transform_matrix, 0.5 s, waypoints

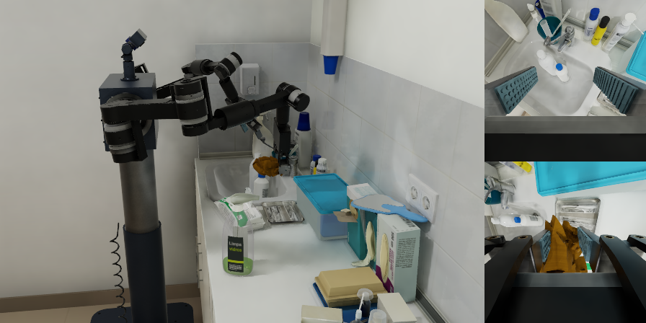R 546 -148 231, 8 39 -92, 5 -92 -39, 38. L 488 139 277, 43 36 -83, 52 -85 -9, 82. Camera 172 -1770 857, 13 93 -34, 99 -14 0
right matrix: 0.996 0.047 0.078 0.546 0.013 -0.921 0.388 -0.148 0.090 -0.386 -0.918 0.231; gripper: 0.038
left matrix: 0.735 0.524 0.431 0.488 0.394 -0.847 0.358 0.139 0.552 -0.093 -0.828 0.277; gripper: 0.082

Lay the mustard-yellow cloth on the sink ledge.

right matrix: 0.946 -0.312 0.083 0.559 -0.312 -0.818 0.484 -0.069 -0.083 -0.484 -0.871 0.259; gripper: 0.000
left matrix: 0.734 0.525 0.431 0.488 0.395 -0.846 0.357 0.139 0.552 -0.092 -0.828 0.277; gripper: 0.084
